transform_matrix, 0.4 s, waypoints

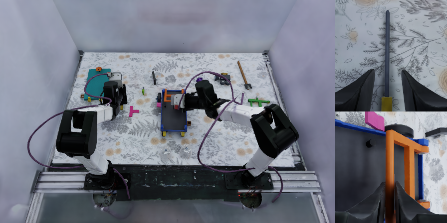R 345 -3 108, 35 82 -46, 82 -3 58, 9. L 415 283 58, 85 2 -53, 2 -100 0, 29. Camera -194 36 937, 50 1 -86, 0 -100 -1
right matrix: -0.458 0.817 0.351 0.345 0.578 -0.026 0.816 -0.003 0.676 0.576 -0.460 0.108; gripper: 0.009
left matrix: 0.529 0.024 0.848 0.415 0.011 -1.000 0.022 0.283 0.849 -0.002 -0.529 0.058; gripper: 0.029

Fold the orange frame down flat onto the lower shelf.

right matrix: -0.422 0.861 0.284 0.337 0.553 -0.003 0.833 0.001 0.718 0.509 -0.475 0.085; gripper: 0.006
left matrix: 0.531 0.028 0.847 0.415 0.024 -1.000 0.018 0.283 0.847 0.010 -0.532 0.058; gripper: 0.030
